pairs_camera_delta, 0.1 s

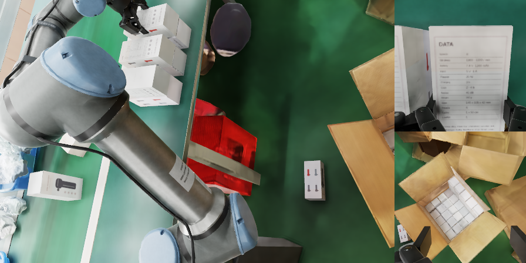R 385 -2 294, 61 -19 77, 79 20 -58, 88. L -157 -347 1095, 51 28 81, 14 -96 24, 69. Camera 1584, -51 -27 -81

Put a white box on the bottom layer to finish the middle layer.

L: rotation rx=+0.0 ry=+0.1 rz=+0.1 grip=+2
